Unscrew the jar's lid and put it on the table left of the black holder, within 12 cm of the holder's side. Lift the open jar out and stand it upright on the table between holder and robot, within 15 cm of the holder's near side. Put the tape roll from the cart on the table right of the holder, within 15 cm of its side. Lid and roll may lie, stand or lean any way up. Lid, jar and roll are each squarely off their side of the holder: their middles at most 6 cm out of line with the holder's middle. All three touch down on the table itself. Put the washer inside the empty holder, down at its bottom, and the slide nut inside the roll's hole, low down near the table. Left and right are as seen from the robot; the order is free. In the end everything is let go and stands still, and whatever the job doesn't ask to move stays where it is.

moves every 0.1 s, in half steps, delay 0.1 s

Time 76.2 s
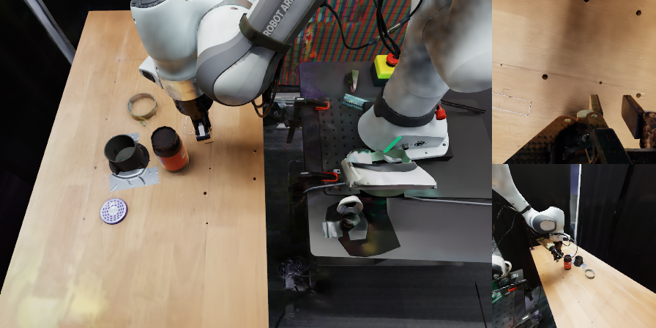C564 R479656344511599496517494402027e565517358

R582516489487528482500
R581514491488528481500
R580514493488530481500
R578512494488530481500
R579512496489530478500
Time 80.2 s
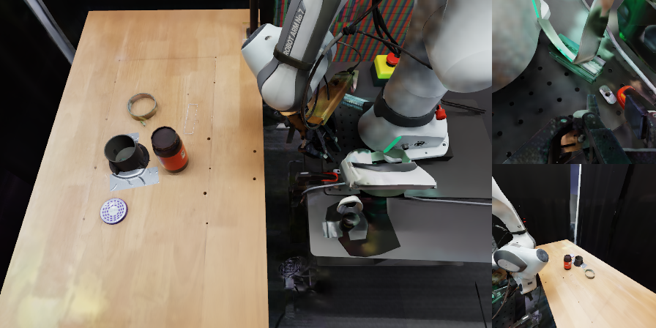C564 R554677340558571460443501418032e560518361

hold
hold
hold
R507504492498498501484
R512510486498498501484
R518518477500498500472
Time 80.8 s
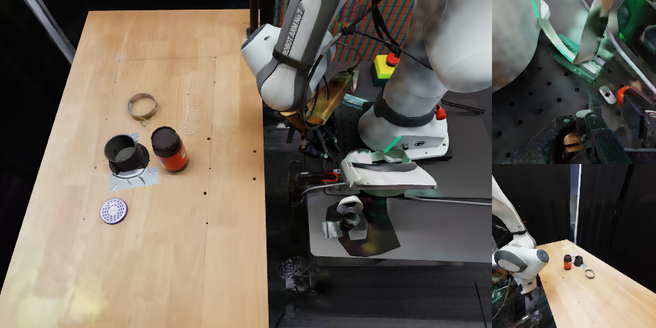C564 R554677340558570460443500418028e560518361

R526526471501498502482
R530534473504498502484
R532540479504496502492
R529538486504496502500
R524532492505496504500
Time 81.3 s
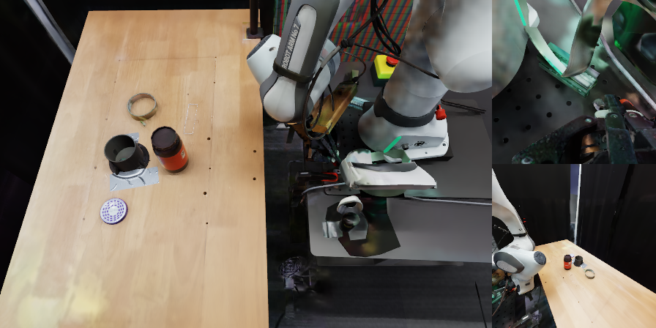C564 R557680335559569458442499418000e556520360

R518530497505498504500
R513528498505498504500
R512524499505496504500
R510522500505496504500
R506520501505496504500
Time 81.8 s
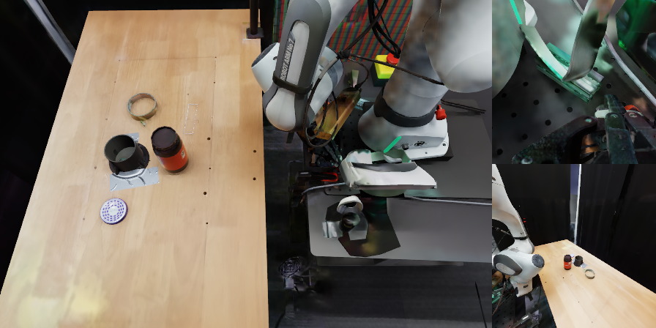C564 R560683334559569458442499419000e551522359

R504520502504496505500
R501520502504496505500
R501520502504498505500
R500520500505498504500
R500518500505498504500
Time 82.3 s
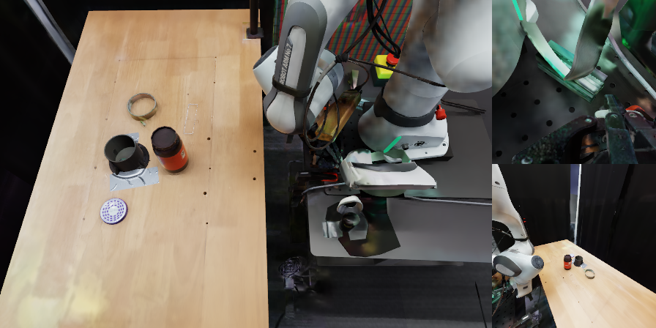C564 R560685334559569458442499418000e549523359

R500514500505496504500
R498512501505496504500
R498512501504496505500
R498512501504496505500
R500510500
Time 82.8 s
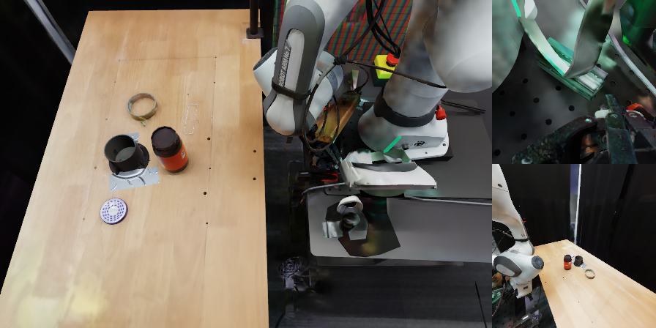C564 R560686334559569458442499418000e548524359

R501510502
R501508502
R501508502
R501508502
R501508502
R500508503
R500508503
R500508503
R500508503
R501508512
R502508519
R503508528
R504508535
R504508545
R504508552
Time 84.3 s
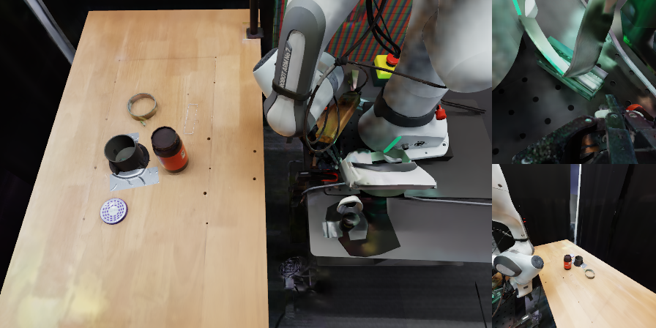C564 R560686334559570458443499418000e548524359

R506508558
R506508561
R506508561
R507508560
R506508551
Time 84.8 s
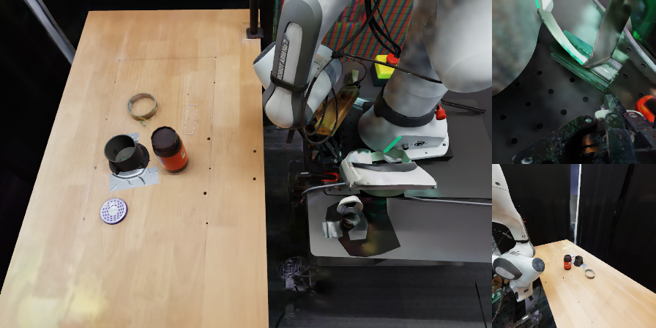C564 R561686339559569458443499418000e548524361

R505508544
R505496536505496504500
R504482532505492504500
R504482529506482505514
R505482524508472507507
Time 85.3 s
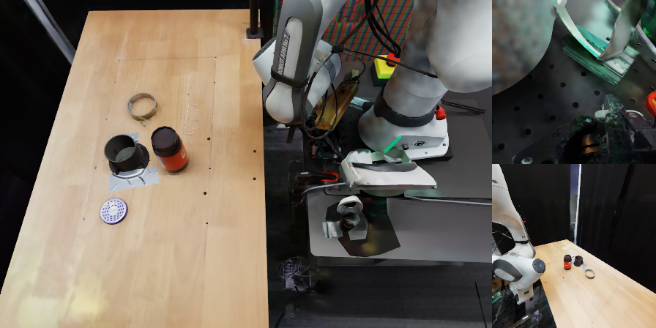C564 R561686342559570460445498416002e549524362

R506482515508466507509
R506482508509462506500
R505482506508460504509
R505482506507458502505
R502484506506460501509
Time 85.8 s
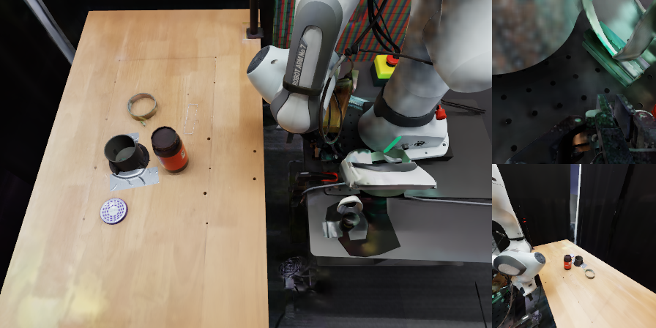C564 R561685343565572475466498406016e551522359

R499484506506460501505
R498482507505460496509
R499482506504460495505
R500482507504468492506
R500484507504474492500
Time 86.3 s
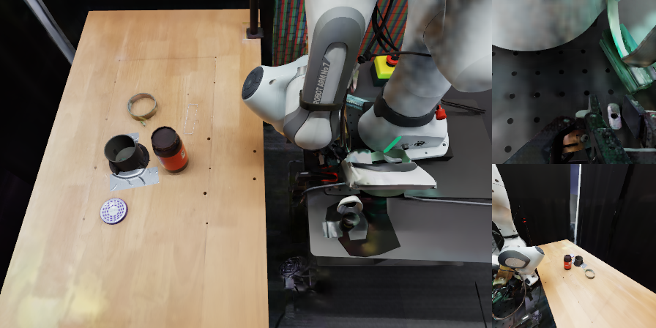C564 R561684343568573492491498400029e552522355

R502486509505484494500
R502488509505492494500
R504488509505496494500
R504490509506498495500
R504490509506498495500
